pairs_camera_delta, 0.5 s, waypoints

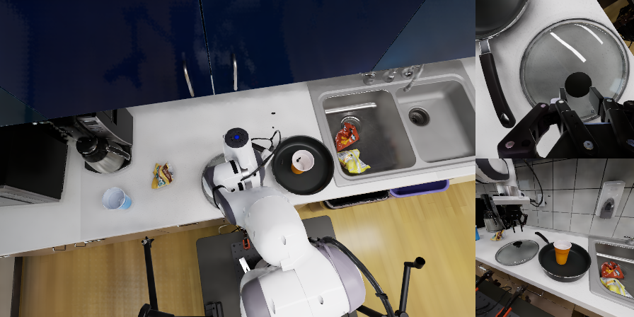R 4 49 1098, 2 32 95, -51 82 -26, 37. Camera 1221, 0 -31 -95

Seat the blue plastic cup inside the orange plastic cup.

position x=-210 y=+38 z=-21 rotation rx=-2.3 ry=+3.5 rz=+0.7 grip=-1
